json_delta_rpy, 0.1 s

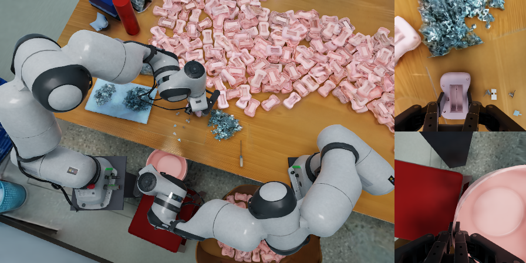R -59 193 -108, 0 -1 -100, 98 -18 0, 7. L 299 32 24, 0 1 -100, -86 51 1, 41. Camera -111 18 1087, 27 0 -96, -1 -100 -1

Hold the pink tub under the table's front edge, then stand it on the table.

{"right": {"position": {"x": -0.2, "y": 0.1, "z": 0.4}, "grip": 0.01}, "left": {"grip": 0.00}}
